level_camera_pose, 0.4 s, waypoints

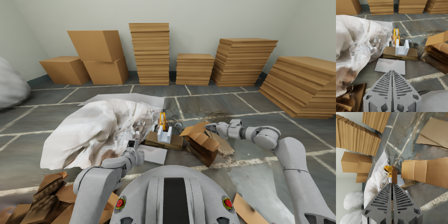R 269 551 509, -48 55 68, 47 82 -33, 1. L -172 626 356, 5 77 64, 100 1 -8, 0. Base. Camera 976, 0 63 78, 100 0 0
R567638377452555568547582467001 L457656339505577564600501492000 B500500500

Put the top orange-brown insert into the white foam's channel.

R561638377449557564550581469000 L460660342506578562600500491000
